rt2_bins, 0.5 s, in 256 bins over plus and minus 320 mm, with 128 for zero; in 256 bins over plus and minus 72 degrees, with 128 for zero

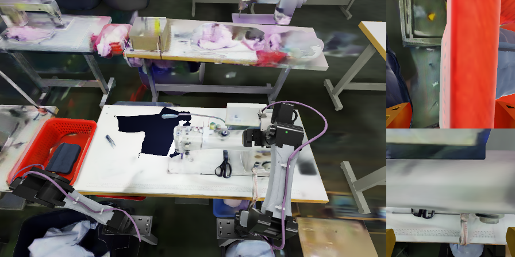R 278 -291 634, 47 2 -88, 3 -100 -1, 93. L 176 695 304, 47 41 -78, 87 -6 49, 69. Camera -135 -45 1306, 56 2 -83, 4 -100 0

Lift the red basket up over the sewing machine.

0 128 128 128 128 128 128 0 128 128 128 128 128 128 63
